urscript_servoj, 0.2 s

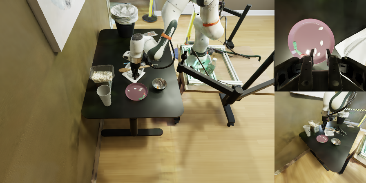R joints 28 23 0 -122 0 149 6, 524 280 159, 5 4 -100, 36 -93 -1, 29. Camera 464 1075 1037, 3 -60 -80, -100 -5 0
servoj([0.4934, 0.3932, -0.0061, -2.1323, -0.0053, 2.6005, 0.1120])
rq_move(173)

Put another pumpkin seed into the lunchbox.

servoj([0.5098, 0.4374, 0.0050, -2.1991, -0.0246, 2.7217, 0.1039])
rq_move(171)
